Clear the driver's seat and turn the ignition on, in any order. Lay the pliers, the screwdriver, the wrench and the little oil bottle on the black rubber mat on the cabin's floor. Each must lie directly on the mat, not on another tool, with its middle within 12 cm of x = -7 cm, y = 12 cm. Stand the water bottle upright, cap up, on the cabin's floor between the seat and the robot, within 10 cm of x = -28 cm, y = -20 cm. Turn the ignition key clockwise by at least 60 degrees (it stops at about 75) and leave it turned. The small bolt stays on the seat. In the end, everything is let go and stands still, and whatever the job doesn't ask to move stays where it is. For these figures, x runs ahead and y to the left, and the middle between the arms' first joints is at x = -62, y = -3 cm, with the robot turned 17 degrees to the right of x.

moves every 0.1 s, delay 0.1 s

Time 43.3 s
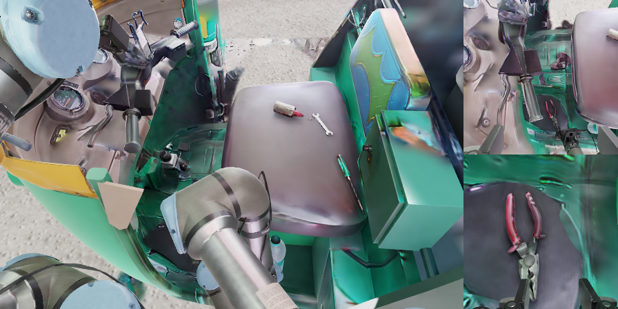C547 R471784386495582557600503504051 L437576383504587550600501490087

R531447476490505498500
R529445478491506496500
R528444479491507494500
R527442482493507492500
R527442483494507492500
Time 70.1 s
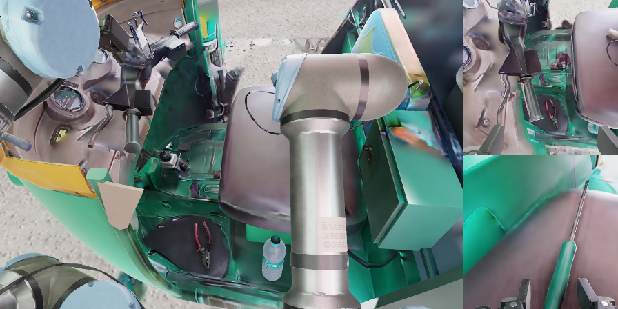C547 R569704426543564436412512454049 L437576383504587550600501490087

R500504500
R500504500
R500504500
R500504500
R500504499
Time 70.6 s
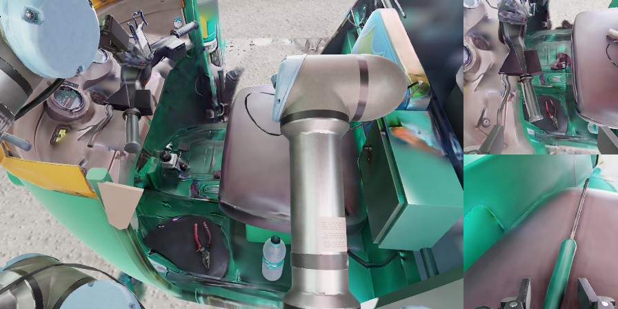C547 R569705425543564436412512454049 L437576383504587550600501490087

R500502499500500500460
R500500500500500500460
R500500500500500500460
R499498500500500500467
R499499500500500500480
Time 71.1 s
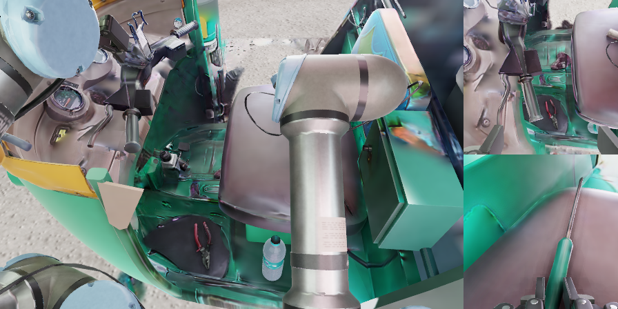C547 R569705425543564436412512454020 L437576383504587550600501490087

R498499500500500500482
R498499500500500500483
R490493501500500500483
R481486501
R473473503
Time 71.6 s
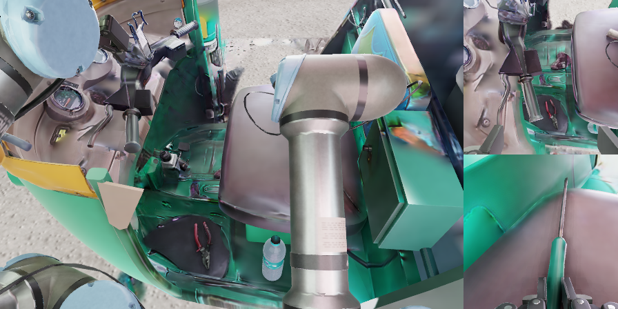C547 R567703425543564436412512453018 L437576383504587550600501490087

R471466503
R466463503503495502490
R461465501506489505490
R464472500509483507490
R471477500509481507490
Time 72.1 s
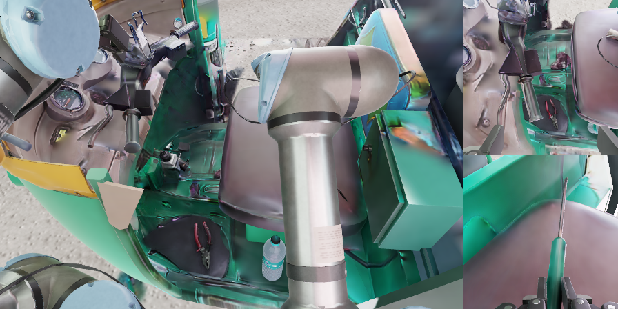C547 R553689426545568443416511447018 L437576383504587550600501490087

R478483500510480507490
R479484500510481507490
R480486499510481506490
R480486499510481506490
R481486499511480505490
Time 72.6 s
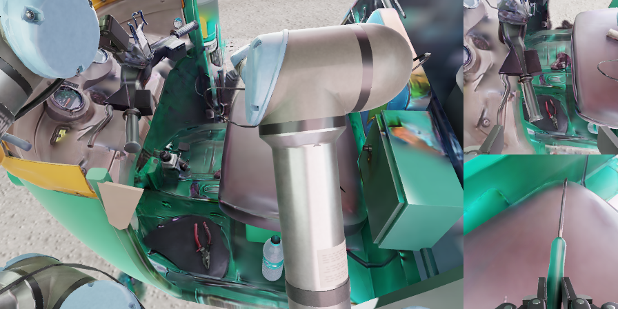C547 R542681426551581469434513426018 L437576383504587550600501490087

R482486499511480505490
R482486499511480504490
R482486499511480505490
R481486499511480504490
R481487498511480504490
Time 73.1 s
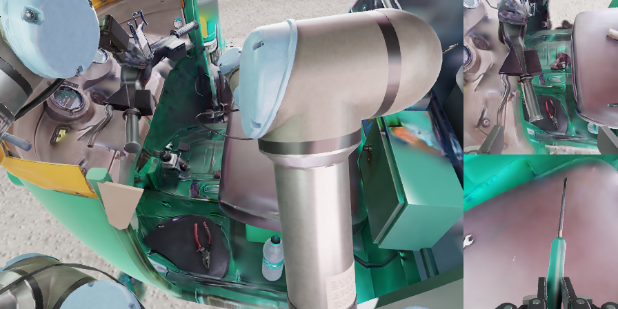C547 R534675426549587500459523412018 L437576383504587550600501490087

R481487498511481503490
R481486498512481503490
R481485498512481502490
R480486498512480501490
R480486497512480501490
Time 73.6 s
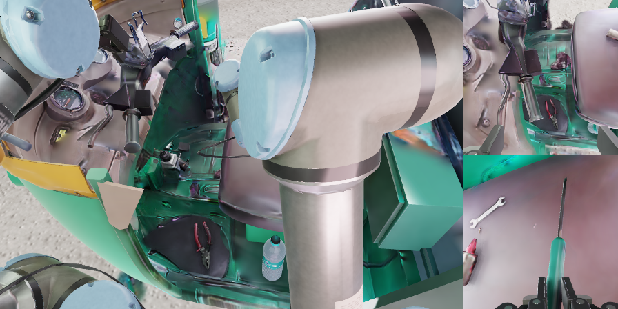C547 R526669425540586530485539409018 L437576383504587550600501490087

R480486497512480500490
R480485496513481500490
R480485497513481499490
R481485496512483499490
R482486496511484498490
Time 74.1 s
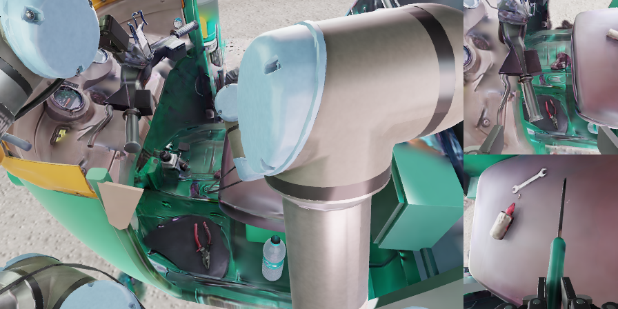C547 R517662424527577557512556418018 L437576383504587550600501490087

R484488496510486498490
R485489496510487497490
R488492497508489498490
R489494497507491498490
R493497498504494499490
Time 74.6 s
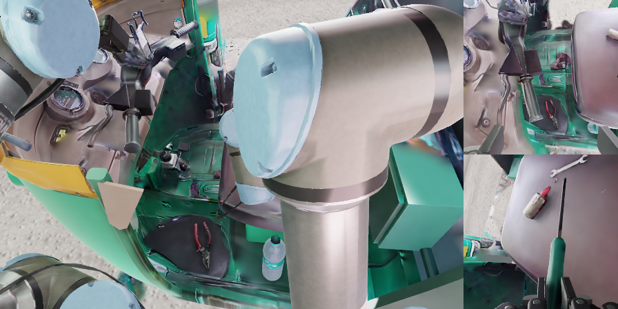C547 R510656423516566573530567432018 L437576383504587550600501490087

R497500499
hold
hold
hold
R497504500
R490511501500495498490
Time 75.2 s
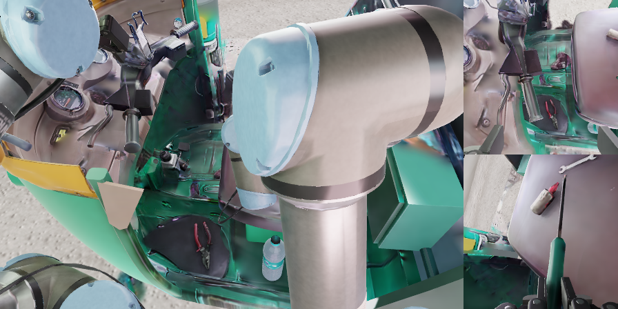C547 R509656422514564575533569435017 L437576383504587550600501490087

R478521502501490496490
R466531502502484493490
R457540500504480491490
R451548495505476490490
R447553488506473489490
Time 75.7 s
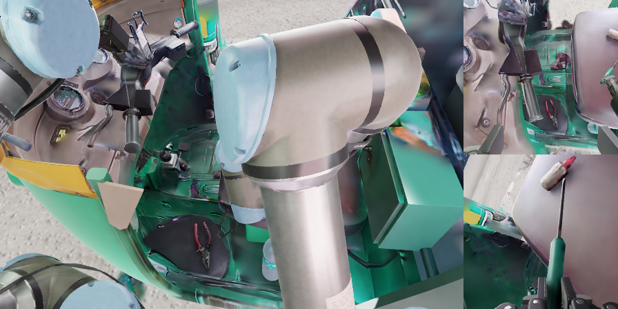C547 R497668423503561579552567447017 L437576383504587550600501490087

R446557480507472488490
R447558472509472486490
R451557464511473486490
R456553458511474487490
R463548455511476488490
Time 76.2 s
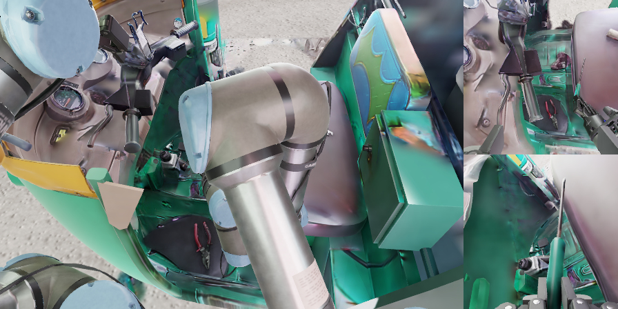C547 R473693411479551583580558484017 L437576383504587550600501490087

R469542456510478489490
R476534460510482491490
R484525468507486494490
R490516478505492496490
R496507490502496498490
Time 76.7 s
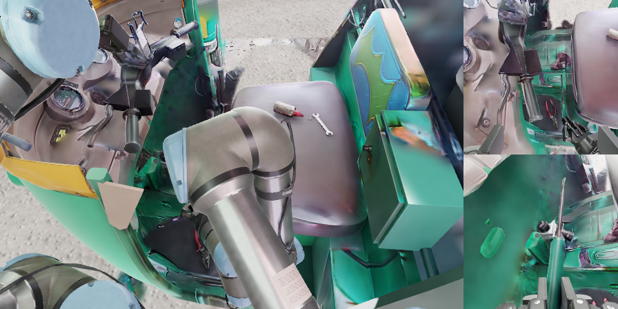C547 R462709394462544581587546517017 L437576383504587550600501490087

R498502497
hold
hold
hold
R498507502500500499490
R493525507500498495490
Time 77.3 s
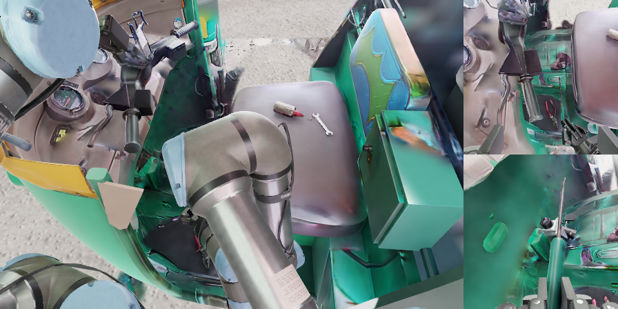C547 R461710392460543581588544519017 L437576383504587550600501490087

R487551512500495490490
R481576516500492484490
R477596516500490481490
R476610514500489478490
R478618508500487477490
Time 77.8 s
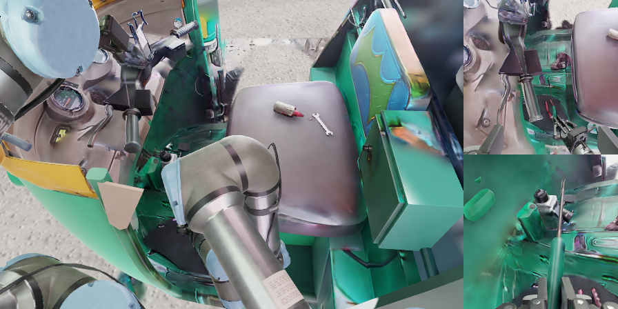C547 R454739398462551577592526529017 L437576383504587550600501490087

R481619502500486476490
R486614496500485477490
R490603491500486479490
R494587488500488482490
R497567488500490486490
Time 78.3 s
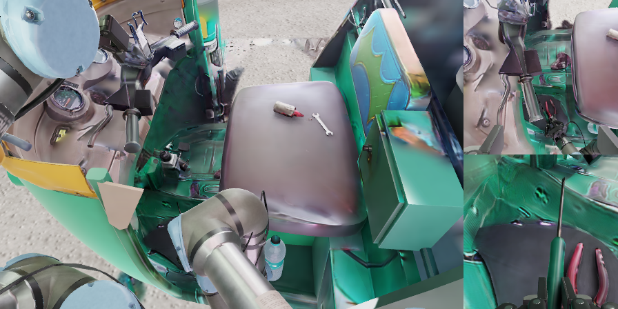C547 R446790398466563569587493549017 L437576383504587550600501490087

R499542491500494491490
R500519495500497496490
R500504498
hold
hold
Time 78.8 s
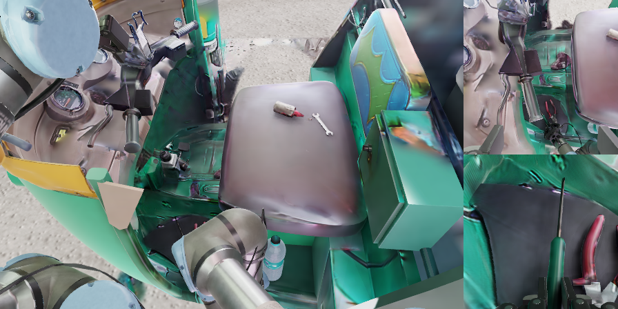C547 R446804396468567567582484555017 L437576383504587550600501490087

hold
hold
R502500496499504502517
R505500492498508504517
R507501488498511505517
R507500488498511505510
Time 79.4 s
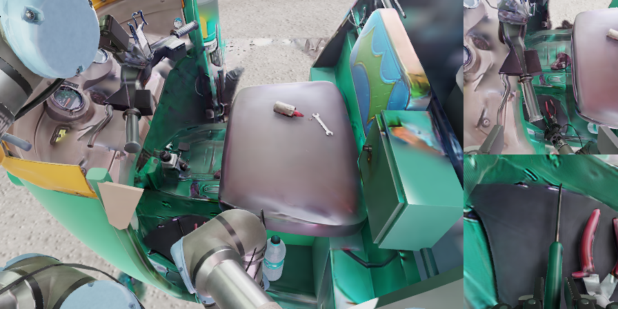C547 R447804394470567568586488550029 L437576383504587550600501490087

R508481487497508506500
R509462486494505507500
R508440490493503509500
R507435494491504511500
R507433498491505512500
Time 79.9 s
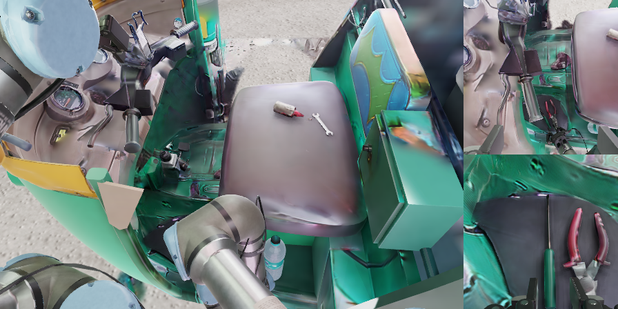C547 R451790388470569566591501541034 L437576383504587550600501490087

R506433500491506513500
R504433503491507512500
R502432504491508511500
R500433508492510509500
R499434511492512508500
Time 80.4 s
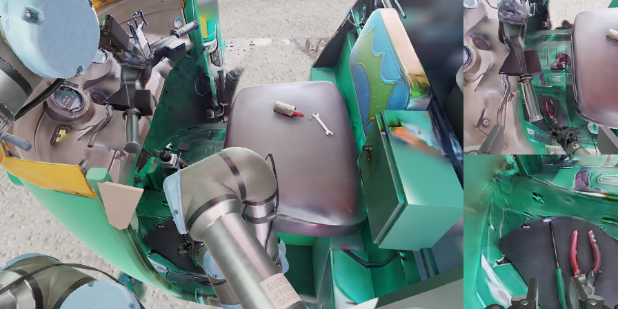C547 R453760389463572559593523529034 L437576383504587550600501490087

R498436518492515508500
R498437523492516507500
R498439529492519506500
R500440531492520505500
R503444535492521505539
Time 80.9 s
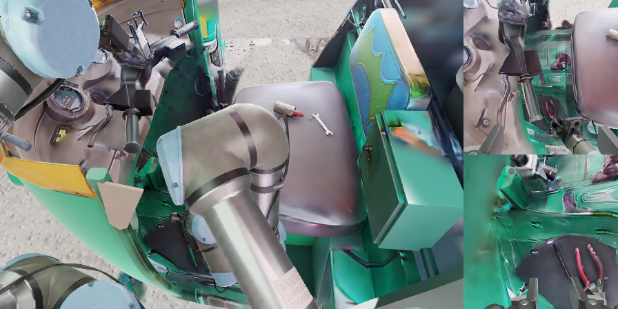C547 R452731398470576558593536502034 L437576383504587550600501490087

R506446536492520505539
R512450539493521505538
R516450540493521505527
R520456539494521504515
R521458538494519504500
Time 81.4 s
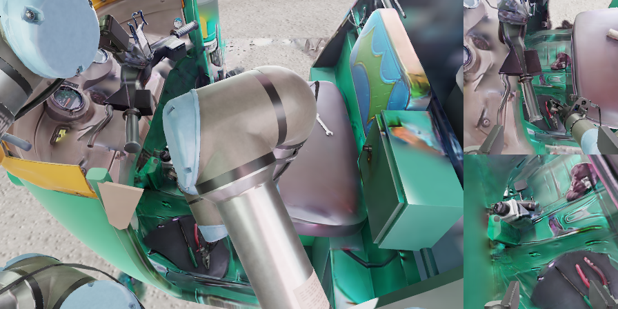C547 R457708415482581556585541468071 L437576383504587550600501490087

R521465533495517503500
R520468530495515503500
R517474524496513502500
R515477522497512502500
R509486512499507501500
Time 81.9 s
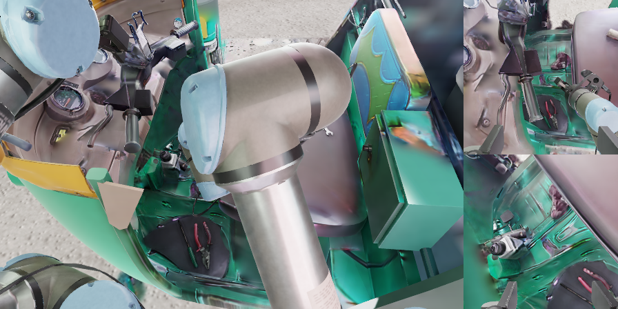C547 R465693429492585553572541445073 L437576383504587550600501490087

R504493506
hold
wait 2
R503500506499502501500
R513502521497509503500
R527505542495518505500
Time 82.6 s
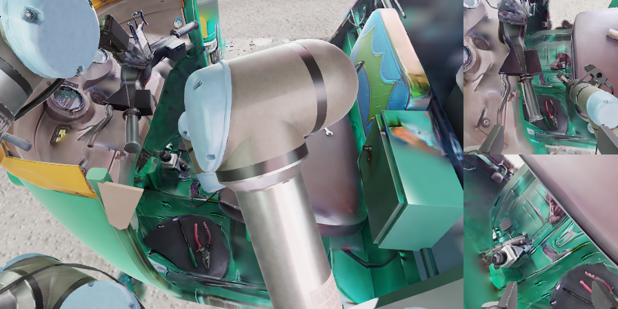C547 R468691432494585552568541440073 L437576383504587550600501490087

R544508561493527508500
R560509574491534510500
R575508580490540512500
R586507580490543512500
R594505574491545511500
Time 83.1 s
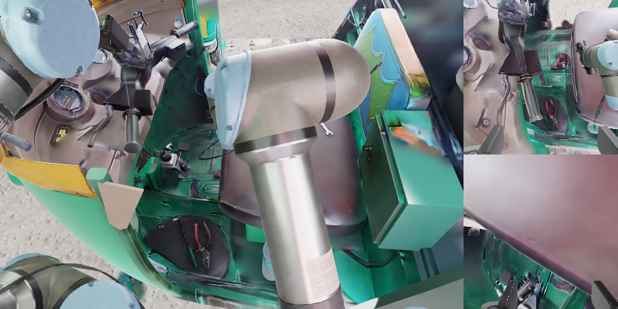C547 R492693462505591542526539412073 L437576383504587550600501490087

R596503564492544510500
R593501552493541509500
R583500540495535508500
R566500528496527506500
R542500515497517504500
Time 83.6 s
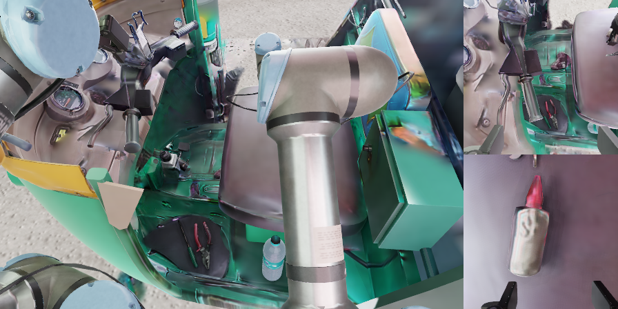C547 R533693488512596526462528412073 L437576383504587550600501490087

R519501505498507501500
R505502500
R500503500
R499503500
R499502500
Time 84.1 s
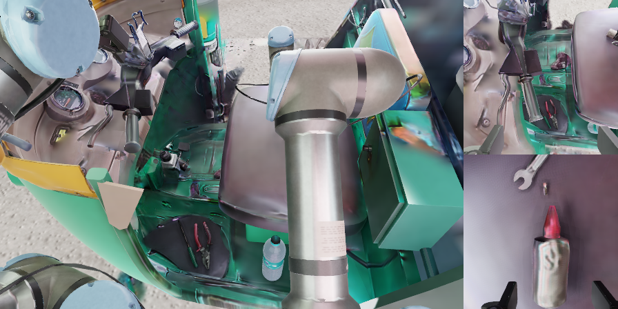C547 R541693491513597522453526416073 L437576383504587550600501490087

hold
hold
R504506500
R508510501
R507509502
R504509503
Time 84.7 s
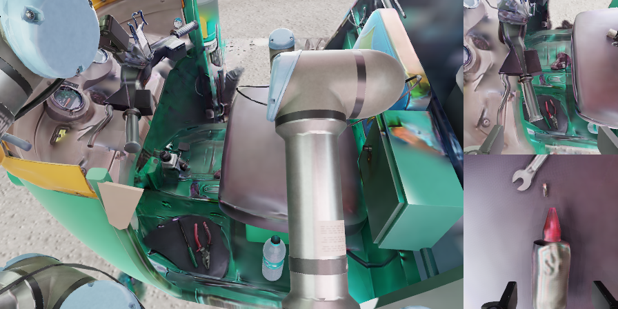C547 R542695491513597522453526416073 L437576383504587550600501490087

R502511504
R503515504
R503510503
R503509503
R502510504
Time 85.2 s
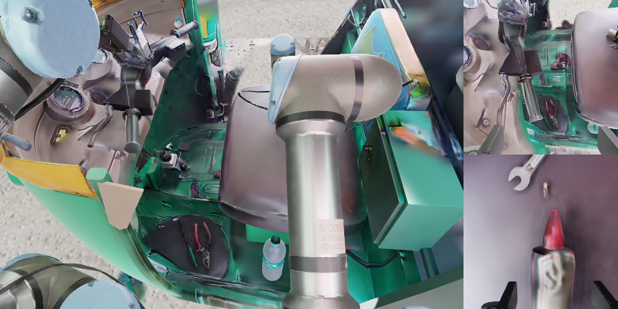C547 R543700492513597522453526416073 L437576383504587550600501490087

R502512504
R502510503
R502506502
R502503502
R501501502500500501460
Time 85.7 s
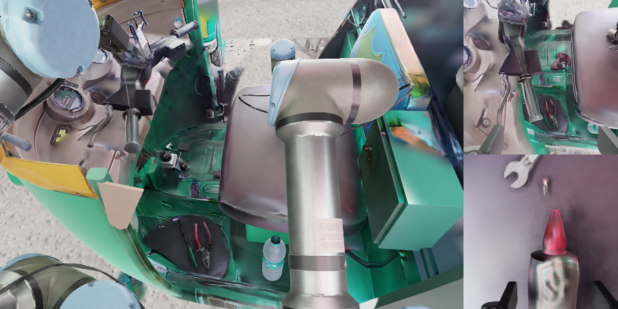C547 R543704493513597522453526416073 L437576383504587550600501490087

R501500501500500501460
R501500500500500500460
R501500500501500500460
R501500500500500500460
R500499500500500500460
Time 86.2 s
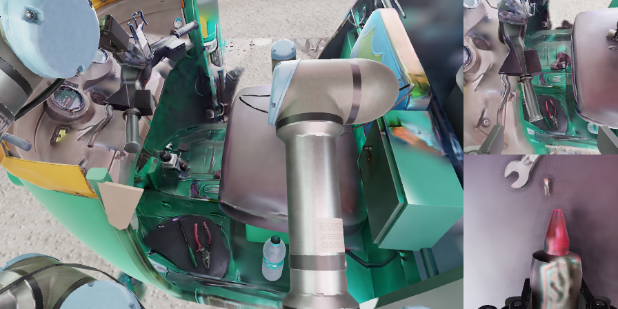C547 R543705493513597522453526416043 L437576383504587550600501490087

R501498501500500500460
R501500501
hold
hold
hold
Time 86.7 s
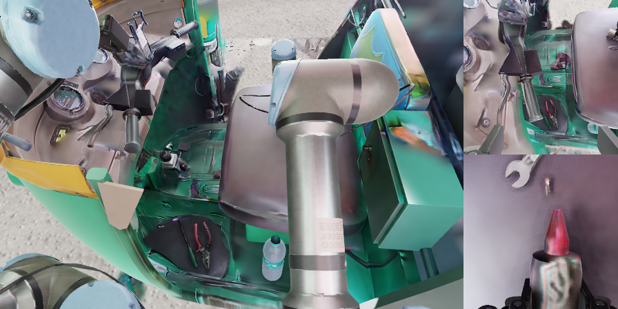C547 R543705493513597522453526416043 L437576383504587550600501490087

R500491500
R500483500
R500472500
R500468500
R500468500
R500471500
R500482501
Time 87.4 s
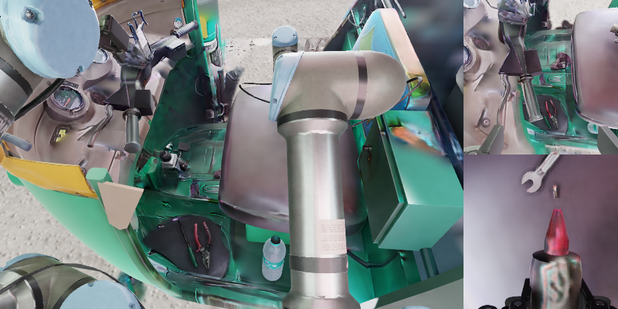C547 R543693493513597522453526416043 L437576383504587550600501490087

R500491501
R500498501
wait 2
R495499499
R480501495502501501490
R459503487505502501490
R437506477508502502490
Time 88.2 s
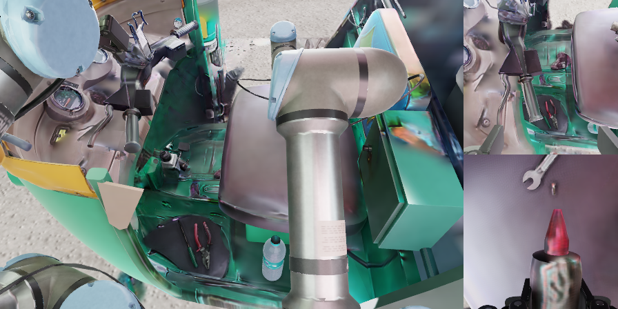C547 R540690492512596524452527416043 L437576383504587550600501490087

R422506466510502503490
R411506455511502505490
R405504443512502507490
R404502431512502509490
R407499421512502510490
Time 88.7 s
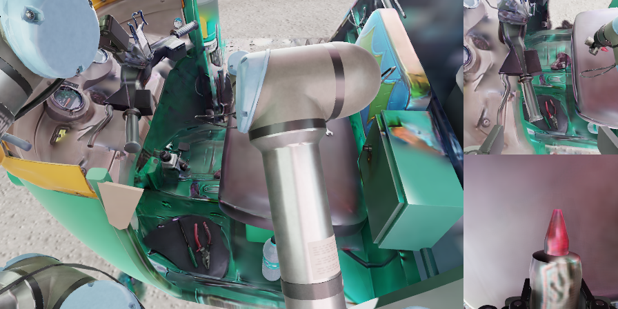C547 R503693473506592539447536423043 L437576383504587550600501490087

R415496414511502511490
R425493411510502512490
R438492411509501512490
R450490418508501511490
R462490429506500510490
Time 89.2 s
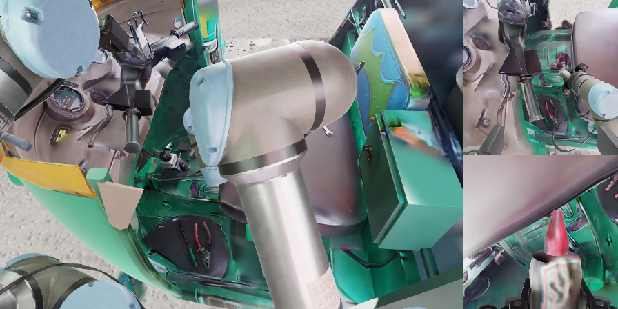C547 R468691434491584553438537431043 L437576383504587550600501490087

R473491445504500508490
R485495465502500505490
R493497485
R499499497
hold
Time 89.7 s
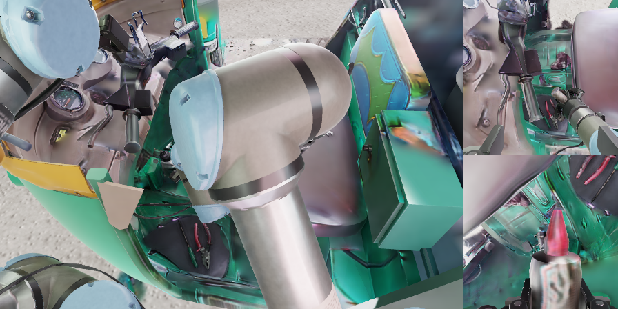C547 R459688415484580557434535433043 L437576383504587550600501490087

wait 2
R498504500
R495517499501500503490
R490536497501501506490
R486555493501501509490
R486568488501501511490
R486577480502500513490
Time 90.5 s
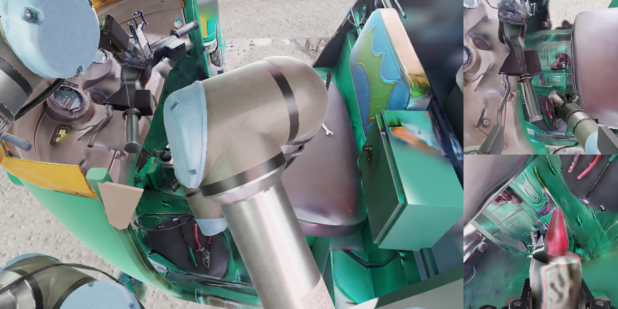C547 R455701414478578559431531434043 L437576383504587550600501490087

R490581472501500514490
R493580464501500513490
R498574458500500513490
R501565455500500512490
R504554457500500510490
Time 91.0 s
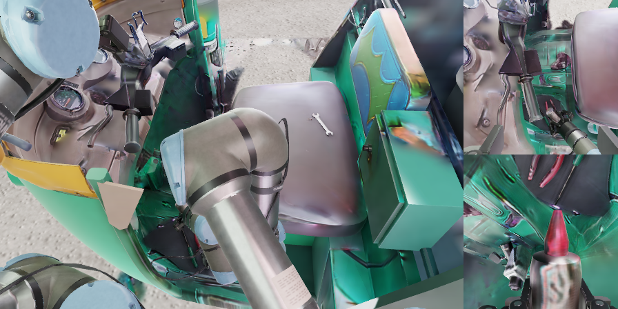C547 R452735400463570560426517435043 L437576383504587550600501490087

R505540464500500508490
R504525475500499505490
R502511488
R501504497
hold
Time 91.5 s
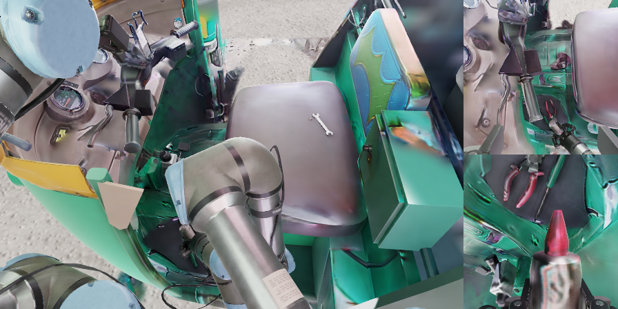C547 R453749388456566560425510434043 L437576383504587550600501490087

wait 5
R497505503500501500490
R490517512499503500490
R480534523498505500490
R471547532498507499490
R465553536498508499490
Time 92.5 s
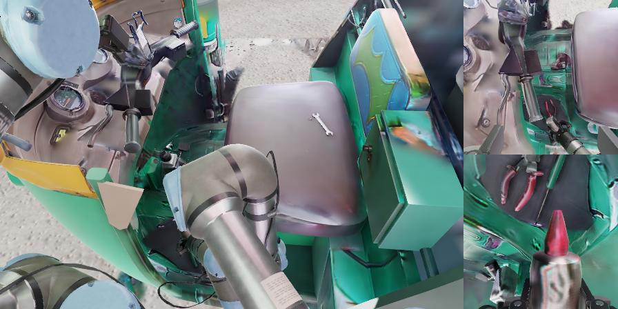C547 R449757394458567561422509437043 L437576383504587550600501490087

R461553537498509499490
R461549534498509500490
R463541528498508500490
R471531520499507500490
R481519511499504500490
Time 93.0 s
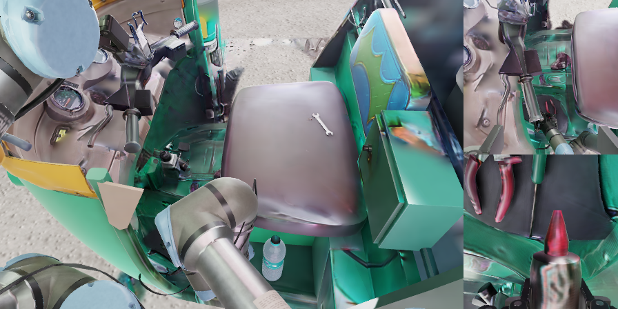C547 R432778409467569564415508448043 L437576383504587550600501490087

R492508504
R498502500
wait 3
R499502501
R497506504498501498490
R496513508496502496490
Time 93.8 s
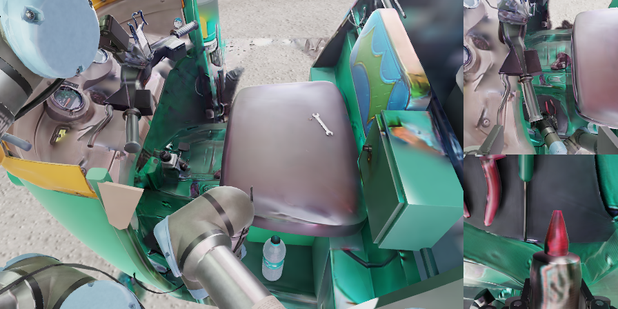C547 R429782411469570564414508450043 L437576383504587550600501490087

R495520512493503494490
R494523515492504493490
R493526515491504492490
R493526515490504490490
R494525515489504489490
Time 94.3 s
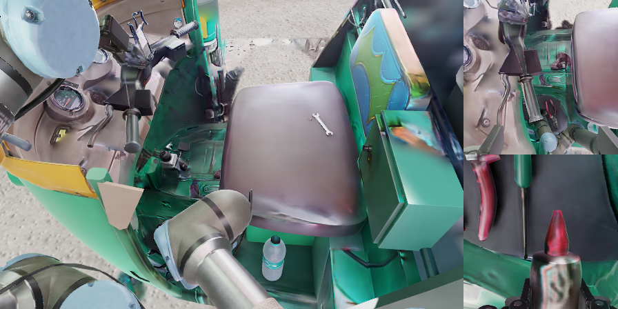C547 R426791417480580557412511454043 L437576383504587550600501490087

R496522514489505489490
R498519512490505489490
R499515509491505489490
R499511507491504489490
R500508505492503490490
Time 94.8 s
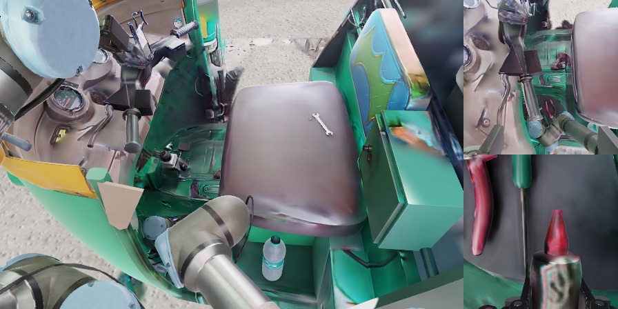C547 R424800423499590544412519458043 L437576383504587550600501490087

R501505504493502492490
R502503502495502494490
R501501501497502496490
hold
hold
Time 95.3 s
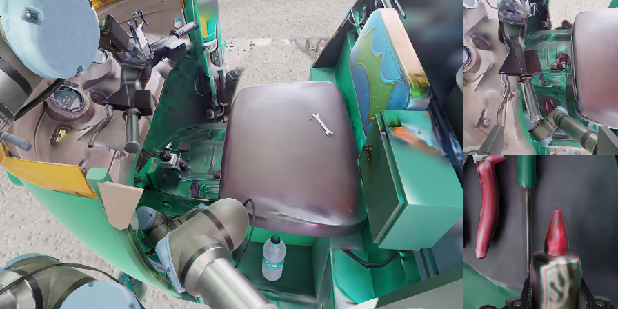C547 R424802424509593536412525459043 L437576383504587550600501490087

hold
hold
hold
R500500496500500500518
R499498493500500500518
R499493493504497504518
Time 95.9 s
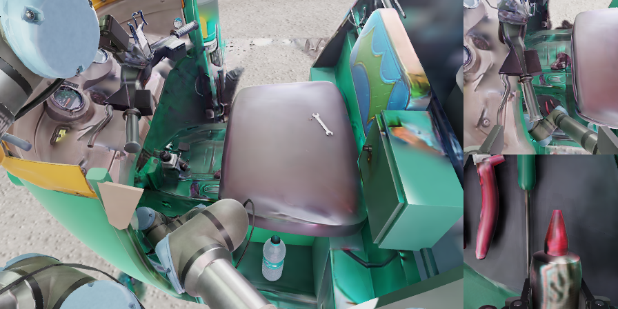C547 R425803423510593535412525459044 L437576383504587550600501490087

R499486497508495509515
R504484495512492513500
R508483493514492513500
R515478486515489512500
R519474482515488511500
